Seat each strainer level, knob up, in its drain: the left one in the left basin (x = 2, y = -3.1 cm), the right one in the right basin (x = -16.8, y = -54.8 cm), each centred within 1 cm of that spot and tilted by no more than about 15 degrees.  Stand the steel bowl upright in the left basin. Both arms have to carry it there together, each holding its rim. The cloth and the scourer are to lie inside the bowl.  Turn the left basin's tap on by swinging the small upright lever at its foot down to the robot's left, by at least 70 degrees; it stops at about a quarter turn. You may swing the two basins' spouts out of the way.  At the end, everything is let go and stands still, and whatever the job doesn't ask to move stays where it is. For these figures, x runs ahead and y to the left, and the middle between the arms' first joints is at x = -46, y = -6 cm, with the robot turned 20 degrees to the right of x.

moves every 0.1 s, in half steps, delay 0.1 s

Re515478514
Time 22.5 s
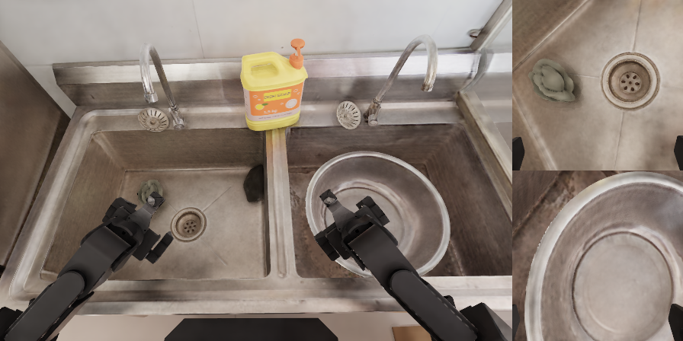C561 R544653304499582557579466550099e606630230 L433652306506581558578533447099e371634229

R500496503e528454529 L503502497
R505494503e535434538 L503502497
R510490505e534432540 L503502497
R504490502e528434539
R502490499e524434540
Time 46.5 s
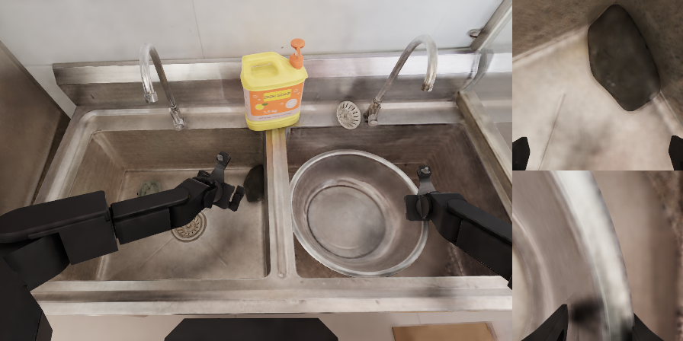C561 R608684323518593533598483494034e617589252 L475680339532582548589492455092e399607286

R489500502 L530506492504492502500
R489500502 L523502496
R489500502 L515502495
R489500502 L509500498
R489500502 L507500499
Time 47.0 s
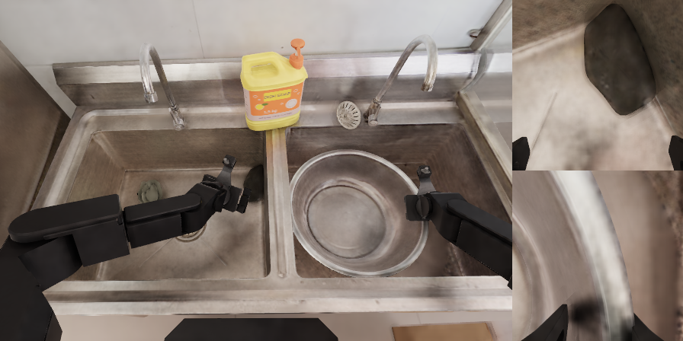C561 R608684323518593533598483494034e617589252 L478681338528582550591493460092e403610287

R489500502 L507500499
R489500502 L507500499
R489500502 L509500498
R489500502 L507500499
R489500502 L506500500
R489500502
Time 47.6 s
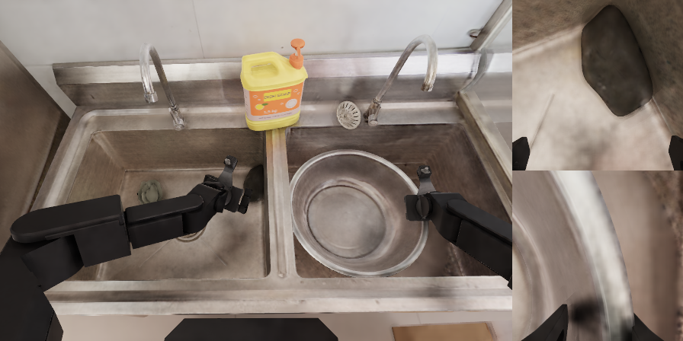C561 R608684323518593533598483494034e617589252 L479681338528581551591494459092e404611287

R489500502
R489500502
R489500502 L510522518
R489500502 L520544536500502500500
R489500502 L520560548
R489500502 L506562550498498504500
R489500502 L498562549500498506500
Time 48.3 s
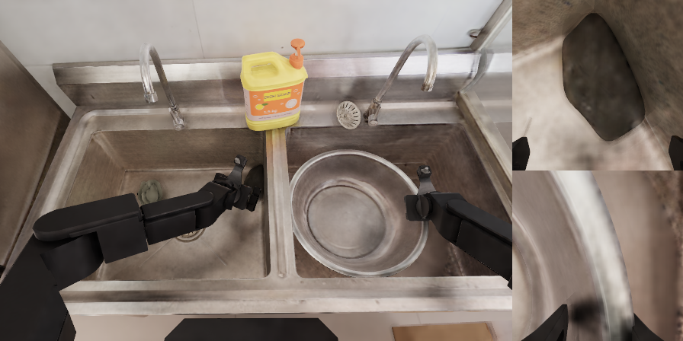C561 R608684323518593533598483494034e617589252 L486688343532581550589492455092e411614288

R489500502 L491554539500494506500
R489500502 L490546525498494504500
R489500502 L489542512
R489500502 L486542512
R489500502 L488540510
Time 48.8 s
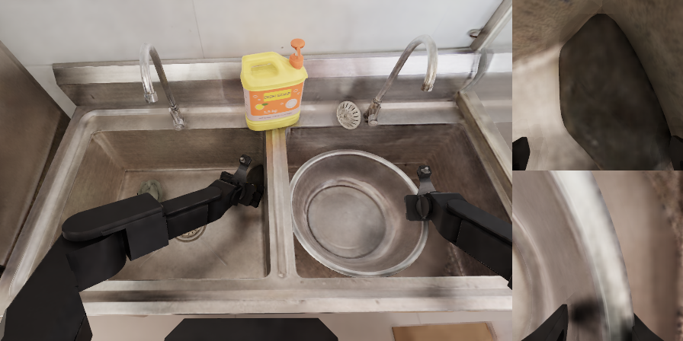C561 R608684323518593533598483494034e617589252 L488698349532581550589492456092e420617289

R489500502 L489538509
R489500502 L488530505
R489500502 L487518503
R489500502 L489510502
R487500503 L489508502
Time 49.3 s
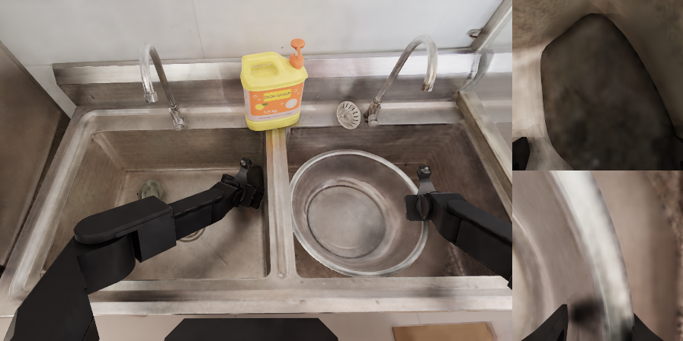C561 R608684323518593533598483494034e617589252 L488703351531581550590492456092e423620288

R489500502 L490508501
R489500502 L490508501500500503494
R489500502 L490508501500500503494
R489500502 L492506499500500503488
R489500502 L494506500500500503488
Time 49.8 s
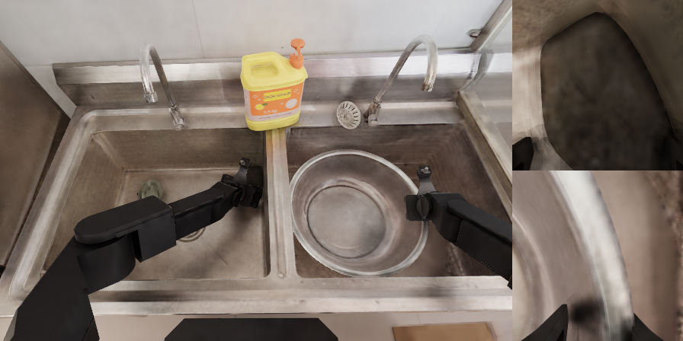C561 R608684323518593533598483494034e617589252 L487703351531581550590493457085e423620288

R489500502 L496504498498500501488
R489500502 L494504500498500501488
R489500502 L496504498498500501488
R489502502 L494504500498500501488
R489500502 L494502500498500501488
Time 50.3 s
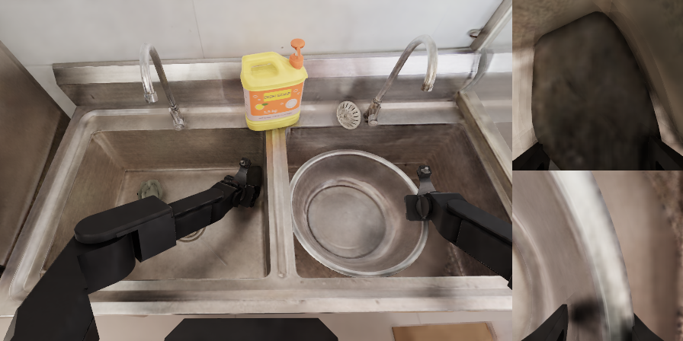C561 R608684323518593533598483494034e617589252 L487703351531581550590493456062e423620288

R489500502 L494502500500498503488
R489500502 L496504498500500500488
R489500502 L498506494500500500488
R489502502 L495508494498500501488
R489500502 L499510490497500500488
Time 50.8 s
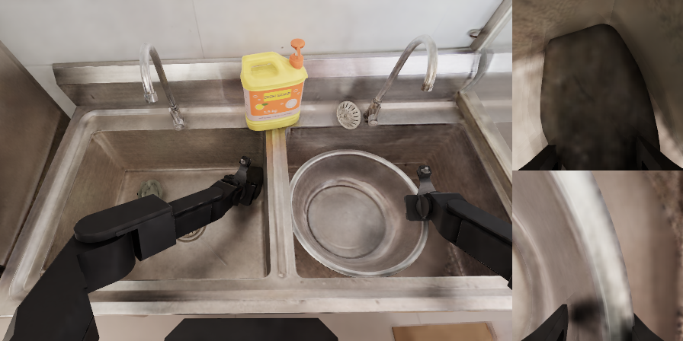C561 R608684323518593533598483494034e617589252 L488702352531580551590493456046e423619289

R489500502 L497512490496500501488
R489500502 L495514488497500503488
R489502502 L494516490497500503488
R489502502 L494518487496500501488
R489500502 L494518487496500501488
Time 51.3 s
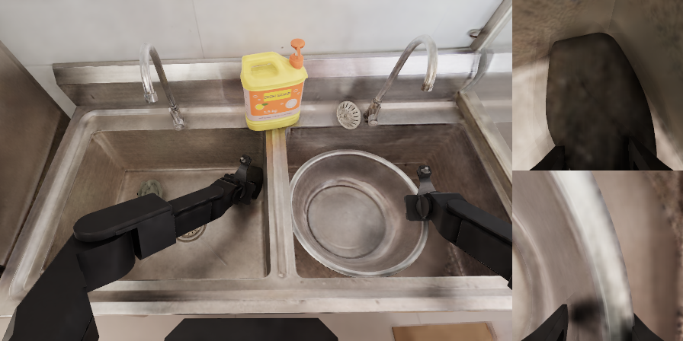C561 R608684323518593533598483494034e617589252 L488701352531580551589493456038e423619289

R489500502 L494518487497498503494
R489500502 L491520487497498503494
R489500502 L490518479497500503494
R489500502 L485518476497500503504
R489500502 L488516471
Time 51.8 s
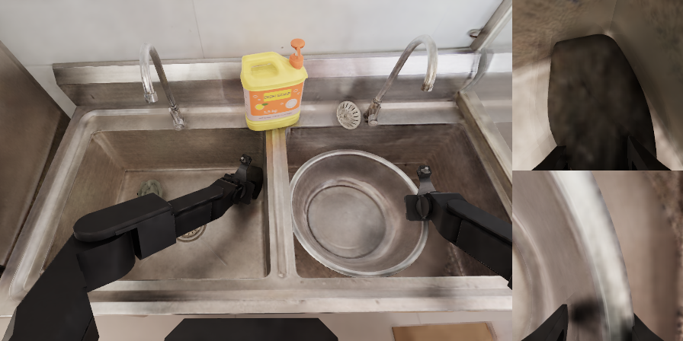C561 R608683323518593533598483494034e617589252 L488701353531580552590494456036e423619289

R489502502 L483518467496502501504
R489500502 L480520467
R489500502 L479522466494502502504
R489500502 L482522470
R489502502 L485522473494500502504
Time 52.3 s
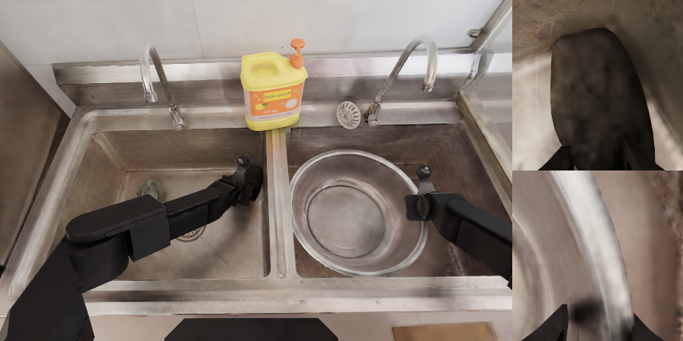C561 R608683323518593533598483494034e617589252 L486700351531580552590493456031e420618288

R489500502 L488524476
R489500502 L488524476494500502504
R489500502 L488526476
R489502502 L488524476
R489500502 L488524476
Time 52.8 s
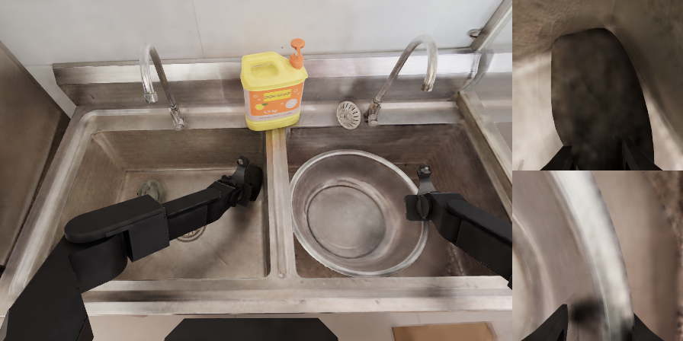C561 R608683323518593533598483494034e617589252 L486699350531580552590493456029e419618288

R489500502 L488526476
R489500502 L485500470
R489500502 L482476463
R489500502 L479454463496504501504
R489500502 L488436474500504500504
R489500502 L499424480503504497504
R489500502 L510412487505506493504
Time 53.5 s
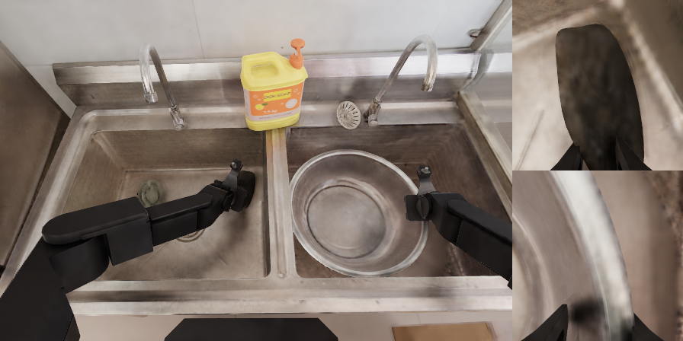C561 R608683323518593533598483494034e617589252 L481694343527583549591495458020e411616287

R489500502 L512436492503506495504
R489500502 L510464499503504495504
R489500502 L508480503502500496504
R489500502 L500500500500500500504
R489500502 L500500500500500500504
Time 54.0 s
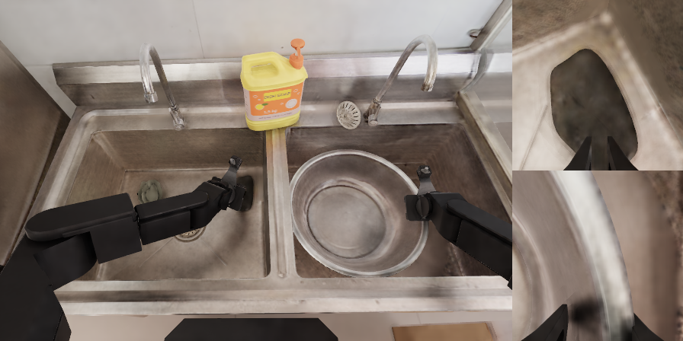C561 R608683323518593533598483494034e617589252 L481687341529582549590494457009e407612288

R489500502 L501496502500500500504
R489502502 L500494503502500499504
R489502502 L498494504502500499504
R489500502 L498492504502500499504
R489500502 L501492504
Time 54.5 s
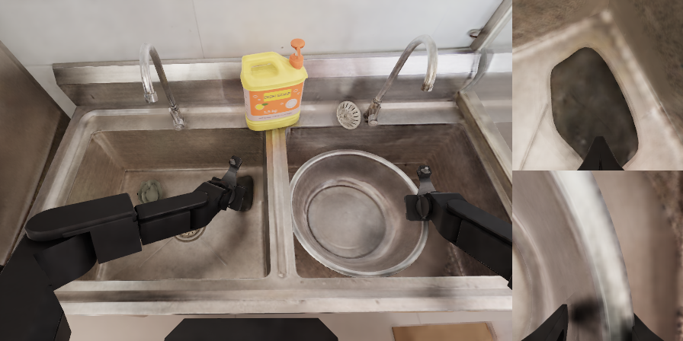C561 R608683323518593533598483494034e617589252 L481687341529583548590494457000e407612288

R489500502 L503492503
R489500502 L503492503502500499540
R489500502 L503494503500500500540
R489500502 L501496502500500500540
R489500502 L501498502500500500540
R489500502 L503498500500500500540
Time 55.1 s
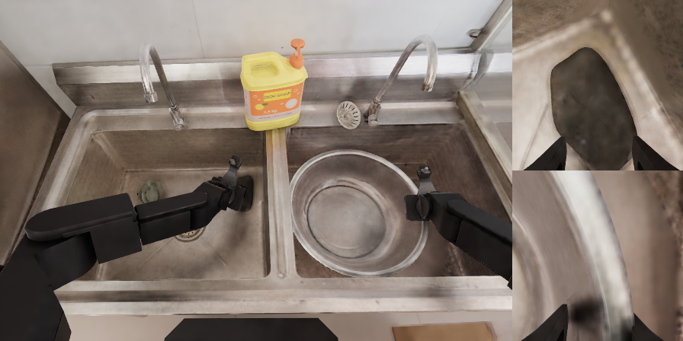C561 R608683323518593533598483494034e617589252 L481687341529583548590494457051e407612288

R489500502 L501498502500500500534
R489500502 L500500500500500500518
R489500502 L498498501500500500507
R489500502
R489500502
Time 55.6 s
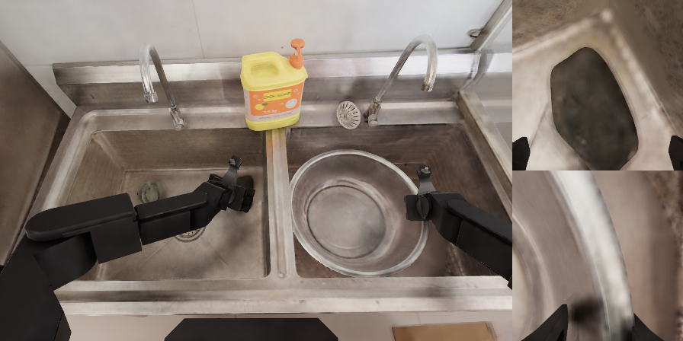C561 R608683323518593533598483494034e617589252 L481687341529583548590494457092e408612288

R489502502
R489502502 L502508509497484503500
R489500502 L503516516492468506500
R489500502 L517524514490464506500
R487500503 L522532507488466508500
R489500502 L508546506488472508500
R489500502 L498552510491478505500
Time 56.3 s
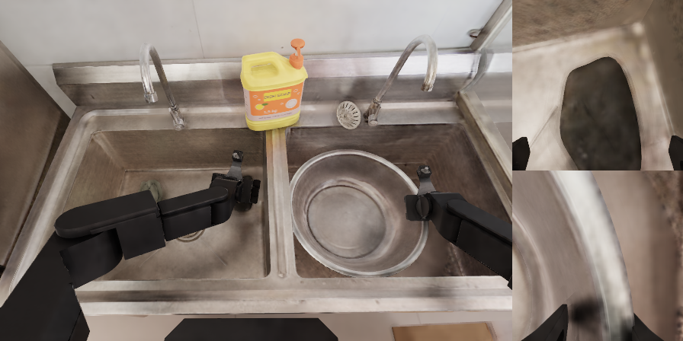C561 R608683323518593533598483494034e617589252 L482689346511586550598499481092e418615290

R489500502 L490552506494484502500
R489500502 L490546501497492503500
R489500502 L493540498
R489500502 L500526497
R489500502 L500522494
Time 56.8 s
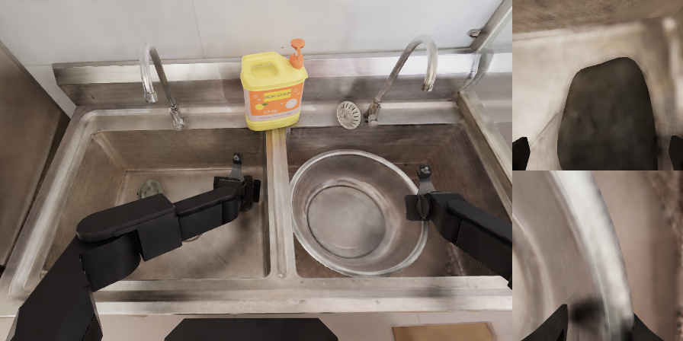C561 R608683323518593533598483494034e617589252 L481697348505587549599501489092e425619289

R487502503 L500522494
R489500502 L500528494
R489500502 L500528494
R489500502 L500528494
R489500502 L500522494
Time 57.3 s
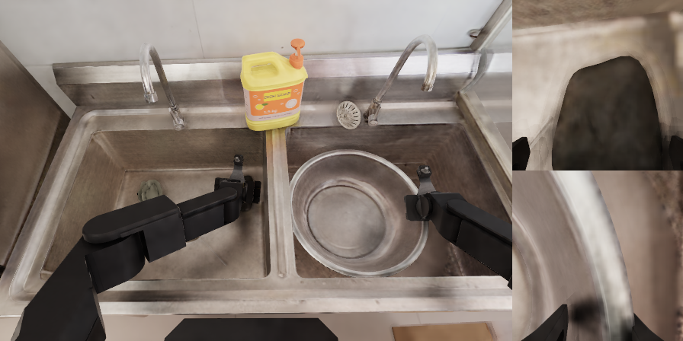C561 R608683323518593533598483494034e617589252 L481700349505587549599501489092e427620289

R489500502 L499516493
R489500502 L501512492
R489500502 L502510493
R489500502 L502510493
R489500502 L502510493
R489502502 L502508493
R489502502 L502504496
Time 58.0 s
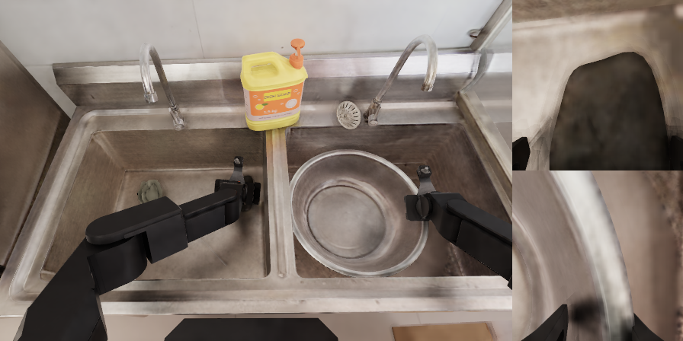C561 R608683323518593533598483494034e617589252 L481702348504588548599501489092e428621288

R489500502
R489500502
R489500502
R489500502 L503506500
R487500503 L504508499
R489500502 L503508497497498500495
R489500502 L502506496497500500495
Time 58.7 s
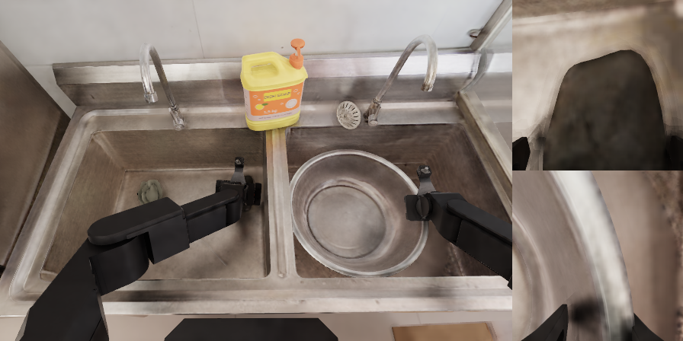C561 R608683323518593533598483494034e617589252 L481703348505588548599501490091e429621288

R489500502 L500504497500500500494
R489500502 L496504498498500501494
R489500502 L497506497498500501494
R489500502 L496504498501500502494
R489500502 L493504498500500503494
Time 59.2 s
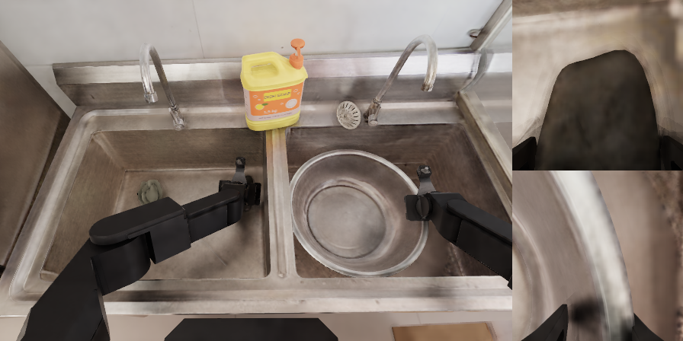C561 R608683323518593533598483494034e617589252 L482703348505588548599500489080e429621288

R489500502 L495504497498500501494
R489500502 L496502498500500500494
R489500502 L496502498500500500494
R489500502 L499502498500500500494
R489500502 L499502498500500500494
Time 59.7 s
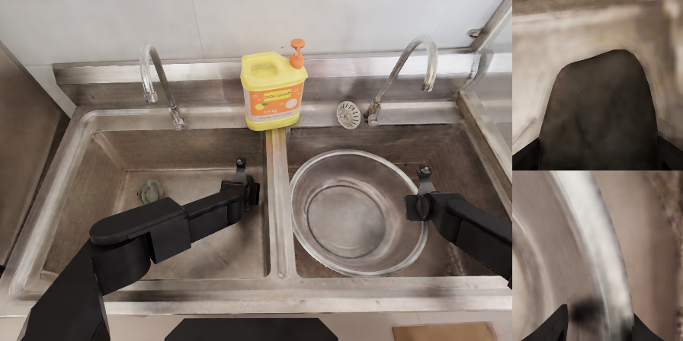C561 R608683323518593533598483494034e617589252 L483703348506588548599499489070e429622288

R489500502 L499502498500500500494
R489500502 L499502498500500500495
R489500502 L499502498500500500507
R489500502 L495490497
R489500502 L492478494
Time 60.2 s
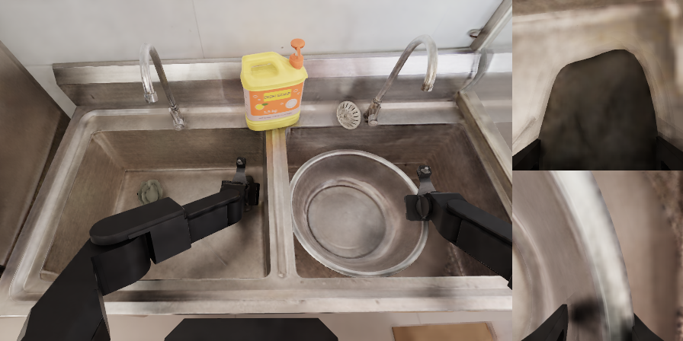C561 R608683323518593533598483494034e617589252 L483703348506588547599500489070e429622288

R489500502 L490466495
R489500502 L500456500
R489500502 L510450499503504497500
R489500502 L511444501506504498500
R487500503 L508442503506506498500
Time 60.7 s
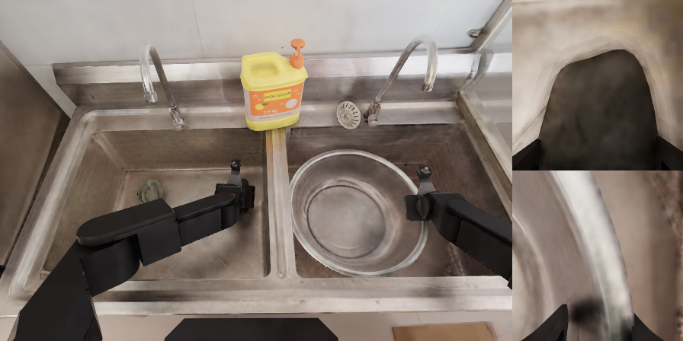C561 R608683323518593533598483494034e617589252 L479700344503589545600501492070e423621288

R489500502 L504446502503506497500
R489500502 L501446502504504499500
R489500502 L504446502506504498500
R489500502 L510458505505504496500
R489500502 L511470509503504497500
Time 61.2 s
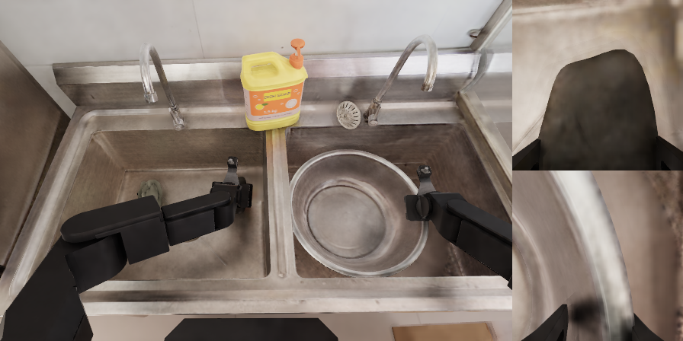C561 R608683323518593533598483494034e617589252 L478693341504589546600500491070e419618289

R489500502 L508476512
R489500502 L507476515504502499500
R489500502 L507478515504502499500
R489500502 L507478515504502499500
R487500503 L508482509
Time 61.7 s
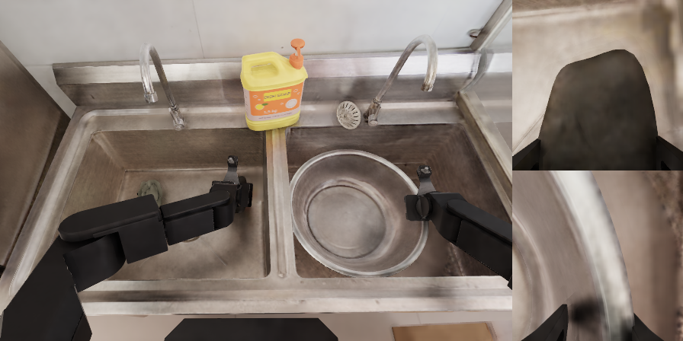C561 R608683323518593533598483494034e617589252 L478691342504589546600500491070e418617289

R489500502 L505490503
R489500502
R489500502
R489500502
R489500502 L505454496501514502500
R489500502 L509410489504526505500
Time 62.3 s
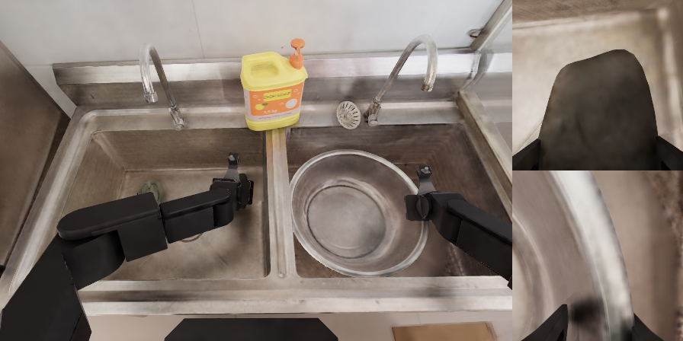C561 R608683323518593533598483494034e617589252 L479689342505589546599500488070e417614290

R487500503 L512374495510532502500
R489500502 L515372495510534502500
R489500502 L515384484505534503500
R489502502 L514388483504534505500
R489500502 L518388484505534503500
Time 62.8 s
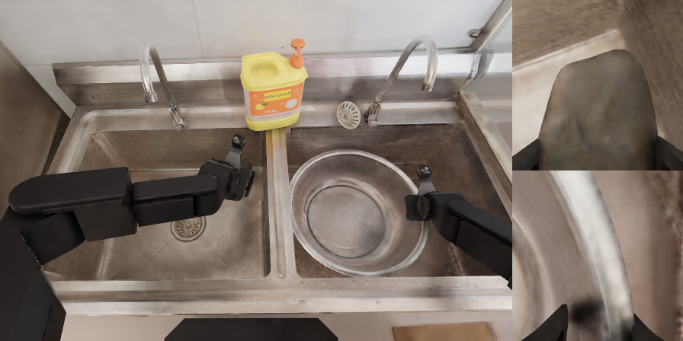C561 R608683323518593533598483494034e617589252 L482662339514588546593504463070e410594295

R489500502 L520388486507534505500
R487500503 L536406477504536505500
R487500503 L547420475501538504500
R487500503 L558448472498534504500
R489500502 L564464474498530504500
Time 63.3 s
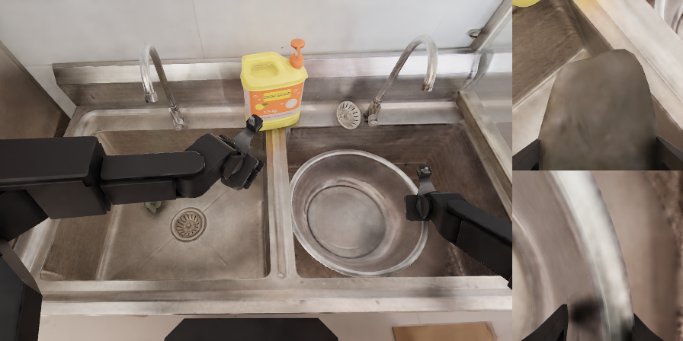C561 R608683323518593533598483494034e617589252 L489638335524588542577509437070e408575297

R489500502 L562482474497524503500
R489500502 L560492481497520503500
R489500502 L561498482494522502500
R489500502 L565498484494520502500
R487500503 L568500484495520504500
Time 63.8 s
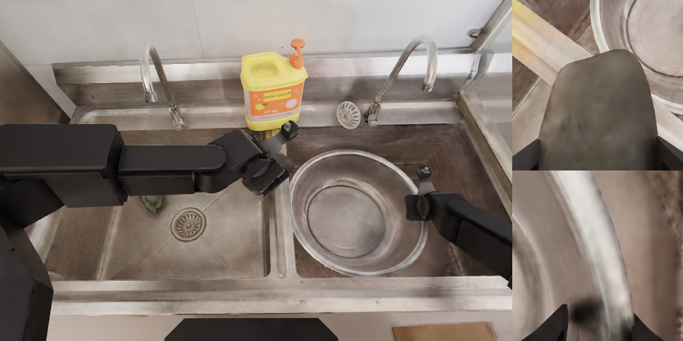C561 R608683323518593533598483494034e617589252 L505634327530590532559508420070e417571299

R489500502 L569502486495520504500
R489500502 L571504487494520502500e559508507
R489500502 L569512486496520501500e558514506
R489500502 L568520487497518500500
R487500503 L568530481496518501500
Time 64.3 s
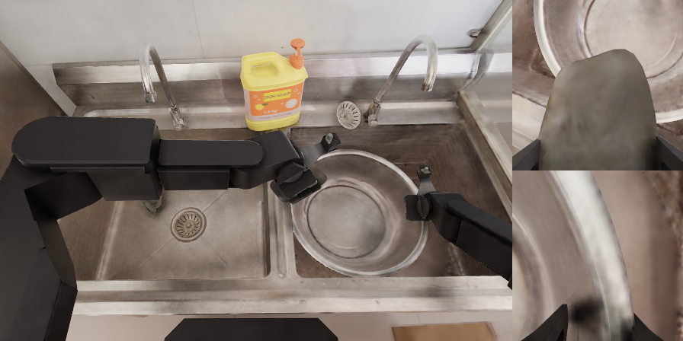C561 R608683323518593533598483494034e617589252 L521635321533592522540507409070e431570301

R487500503 L543524489496510501500
R487500503 L536536493498506501500
R489500502 L538550492500510500500
R489500502 L548564485497514500500
R489500502 L535544483496508501500
